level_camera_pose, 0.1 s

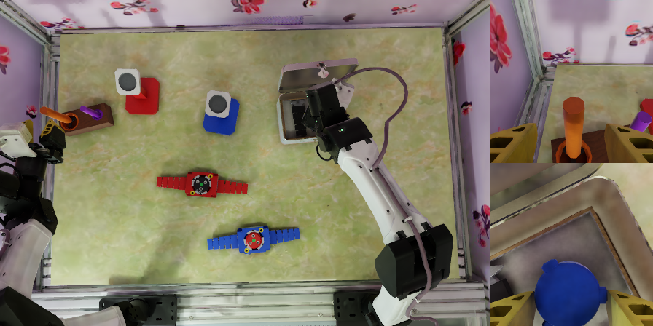R 208 806 201, 16 89 43, 94 0 -34, 46. L -472 706 157, -4 27 96, 100 1 4, 45. Camera 862, 0 100 9, 100 0 0
R552701300516589543594500466046 L382676289496527596600501504045

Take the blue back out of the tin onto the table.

R552692301514586549594504466031
